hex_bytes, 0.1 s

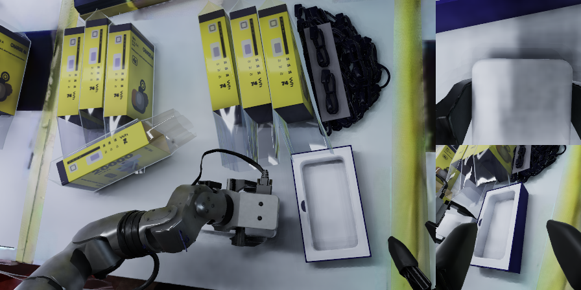R 94 588 2, -49 38 79, 82 51 26, 59. L -117 704 34, 47 88 -6, -10 -1 -99, 69. Camera 717, -26 94 22, 96 27 0

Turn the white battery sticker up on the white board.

80080080080080080043D8317FA7A6807888806376
